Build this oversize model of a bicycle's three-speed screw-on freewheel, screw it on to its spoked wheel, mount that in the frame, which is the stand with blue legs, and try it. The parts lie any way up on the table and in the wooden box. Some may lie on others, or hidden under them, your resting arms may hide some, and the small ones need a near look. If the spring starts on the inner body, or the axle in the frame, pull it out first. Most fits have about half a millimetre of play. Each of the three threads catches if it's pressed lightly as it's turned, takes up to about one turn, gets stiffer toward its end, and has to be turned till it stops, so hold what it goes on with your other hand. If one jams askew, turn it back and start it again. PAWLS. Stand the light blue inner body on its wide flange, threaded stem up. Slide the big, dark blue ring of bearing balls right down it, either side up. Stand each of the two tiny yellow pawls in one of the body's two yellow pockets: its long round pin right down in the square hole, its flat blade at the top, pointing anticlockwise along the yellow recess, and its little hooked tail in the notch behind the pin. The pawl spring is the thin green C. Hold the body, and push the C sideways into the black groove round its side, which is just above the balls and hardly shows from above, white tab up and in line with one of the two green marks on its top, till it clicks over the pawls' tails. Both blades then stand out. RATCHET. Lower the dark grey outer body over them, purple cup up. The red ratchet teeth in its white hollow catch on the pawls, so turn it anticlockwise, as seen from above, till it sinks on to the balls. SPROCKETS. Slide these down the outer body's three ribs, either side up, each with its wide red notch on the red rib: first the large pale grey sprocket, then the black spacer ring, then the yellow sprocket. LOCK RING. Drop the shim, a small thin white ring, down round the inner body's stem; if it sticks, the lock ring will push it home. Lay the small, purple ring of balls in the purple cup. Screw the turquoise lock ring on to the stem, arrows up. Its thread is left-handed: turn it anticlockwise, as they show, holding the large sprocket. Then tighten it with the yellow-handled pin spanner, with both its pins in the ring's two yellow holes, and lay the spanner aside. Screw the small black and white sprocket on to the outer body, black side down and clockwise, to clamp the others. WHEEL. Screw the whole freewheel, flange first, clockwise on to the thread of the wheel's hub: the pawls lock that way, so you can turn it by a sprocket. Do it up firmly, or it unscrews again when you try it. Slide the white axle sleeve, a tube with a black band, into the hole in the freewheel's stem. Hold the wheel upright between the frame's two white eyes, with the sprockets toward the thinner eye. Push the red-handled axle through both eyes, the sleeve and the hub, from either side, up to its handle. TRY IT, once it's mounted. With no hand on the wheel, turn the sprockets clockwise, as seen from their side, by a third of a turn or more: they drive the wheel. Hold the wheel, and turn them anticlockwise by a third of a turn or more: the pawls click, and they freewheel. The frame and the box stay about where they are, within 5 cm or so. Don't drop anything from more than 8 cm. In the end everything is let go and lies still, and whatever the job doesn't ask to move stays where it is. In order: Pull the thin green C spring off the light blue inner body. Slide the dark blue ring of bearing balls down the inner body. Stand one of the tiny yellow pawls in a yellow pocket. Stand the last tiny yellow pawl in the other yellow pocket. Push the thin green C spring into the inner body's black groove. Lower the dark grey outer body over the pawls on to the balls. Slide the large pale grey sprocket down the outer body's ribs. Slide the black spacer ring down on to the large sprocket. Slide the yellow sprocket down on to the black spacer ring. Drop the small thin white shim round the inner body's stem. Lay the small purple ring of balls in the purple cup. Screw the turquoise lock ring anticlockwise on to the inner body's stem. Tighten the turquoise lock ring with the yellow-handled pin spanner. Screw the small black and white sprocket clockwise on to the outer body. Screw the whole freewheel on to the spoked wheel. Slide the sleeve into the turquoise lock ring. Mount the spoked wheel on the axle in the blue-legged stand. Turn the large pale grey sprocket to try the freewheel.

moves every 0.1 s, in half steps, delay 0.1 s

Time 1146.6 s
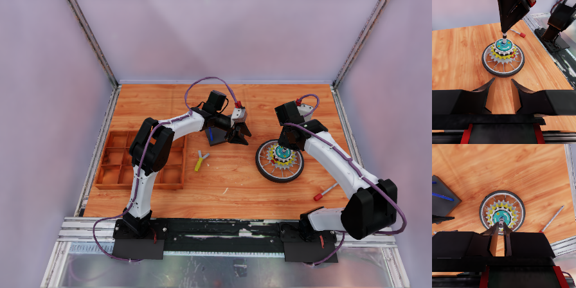C559 R565698368523579556592500461011 L532705377592527472472498404040

R500496503
R500496503
hold
R500498503
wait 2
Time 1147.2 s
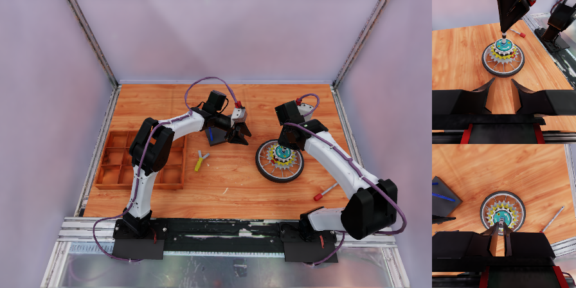C559 R565698369523579557592501461011 L532705377592527472472498404040

R501502502
R500502500
R498504501499498498490
R500504500
R503504500
R501506502
R500506500
R500506500
R500508500
R500508500
R502508499
R502508499
R502508499
R500508497
R500508497
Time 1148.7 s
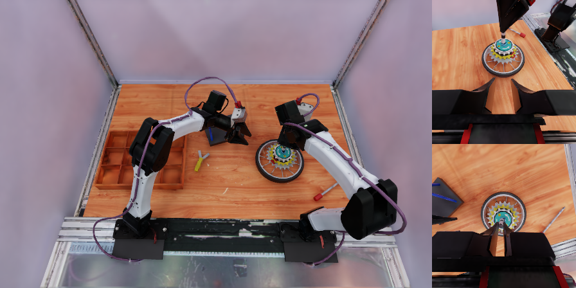C559 R565697369523579558592502462011 L532705377592527472472498404040

R502508499
R500506497
R500506497
R500504497
R500504497
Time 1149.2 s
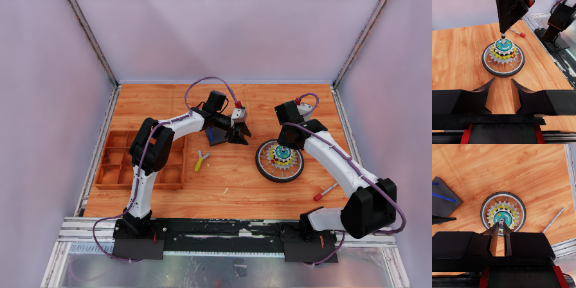C559 R565698369523579557592501462011 L532705377592527472472498404040

R500504497
R500504497
R500504497
R500504497
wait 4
R499502498
R502502499
R502502499499502498490
R500502500
